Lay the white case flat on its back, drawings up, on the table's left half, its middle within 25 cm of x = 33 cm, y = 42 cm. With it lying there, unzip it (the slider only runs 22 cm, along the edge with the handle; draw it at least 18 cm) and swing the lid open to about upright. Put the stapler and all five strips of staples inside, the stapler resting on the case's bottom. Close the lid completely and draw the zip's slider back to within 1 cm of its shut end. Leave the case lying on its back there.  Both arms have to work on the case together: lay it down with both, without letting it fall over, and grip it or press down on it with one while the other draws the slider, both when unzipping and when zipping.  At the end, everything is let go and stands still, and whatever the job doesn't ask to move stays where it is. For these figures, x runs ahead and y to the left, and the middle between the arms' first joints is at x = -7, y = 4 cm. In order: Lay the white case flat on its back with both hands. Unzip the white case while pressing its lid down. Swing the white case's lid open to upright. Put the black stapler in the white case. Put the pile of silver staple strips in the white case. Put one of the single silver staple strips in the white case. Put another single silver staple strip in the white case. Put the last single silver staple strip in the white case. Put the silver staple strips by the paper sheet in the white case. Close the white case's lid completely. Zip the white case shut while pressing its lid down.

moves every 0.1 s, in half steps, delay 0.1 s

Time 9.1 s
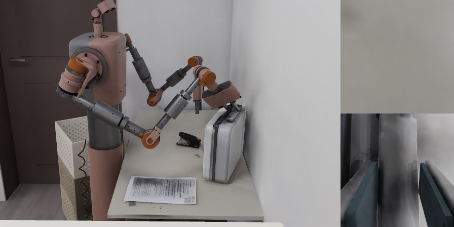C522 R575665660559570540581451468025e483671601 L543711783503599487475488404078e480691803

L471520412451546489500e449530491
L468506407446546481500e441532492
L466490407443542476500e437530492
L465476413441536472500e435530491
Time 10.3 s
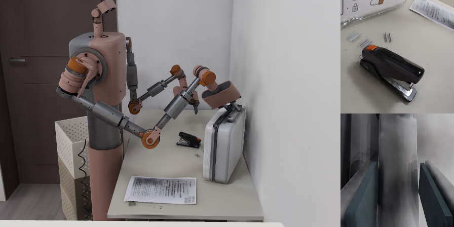C522 R575665660559570540581451468025e483671601 L528695744512538408408469475078e448704798

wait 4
R498494502
R496484502
R492466503
R488452505
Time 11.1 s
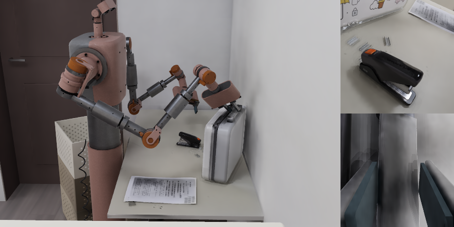C522 R574664660558572539581452468025e484670601 L528694743512536408408470476078e447704798

R487446507
R487440507
R467444509502510502490
R449446511504518504490
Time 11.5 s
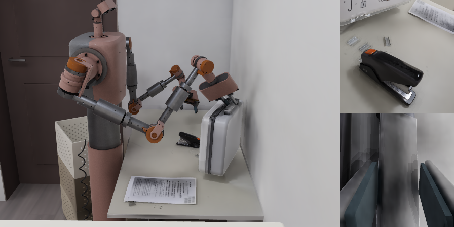C522 R570655660557573537582453467025e487666603 L528694743513536408408470476078e447704798

R441452514504520504490
R441456514505522506490
R461470510504514504490
R467474509504516502490
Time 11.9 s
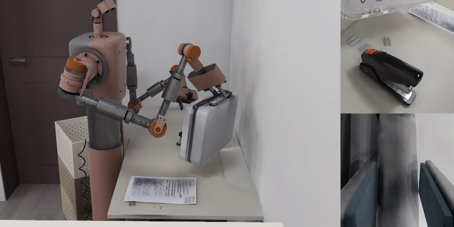C522 R558647663558575531578458454025e489662609 L528694743513536408408470476078e447704798

R459472508509526505490
R457472512511528507490
R461474512511528507490
R463476510511528507490
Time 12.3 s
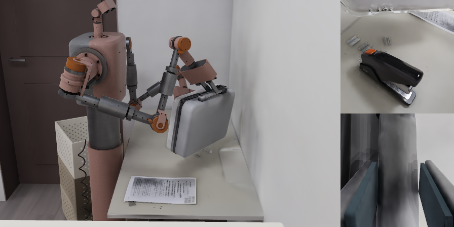C522 R550643664559577524570465438025e490660615 L528694743513536408408470476078e447704798

R467476509509526507490
R479482508506518503490
R485486508506514501490
R482488506506514503490e508484503
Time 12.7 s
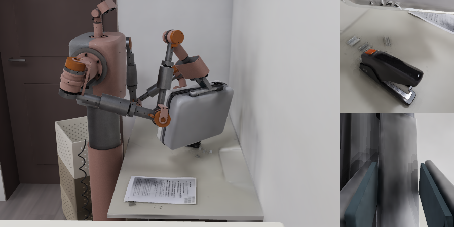C522 R544640665559579518561471426025e491656621 L528694743513536408408470476078e447704798

R484488506506514503490e510482501
R488488503504510502490
R490490503504510500490
R490490503504510500490
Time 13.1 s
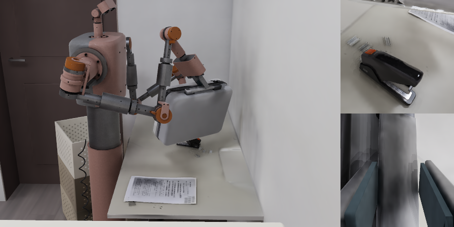C522 R540638666558580515554476419025e492654623 L528694743513536408408470476078e447704798

R490490505504510502490
R490490505504508502490
R494492503504506500490e506488495
R498494502e507492491
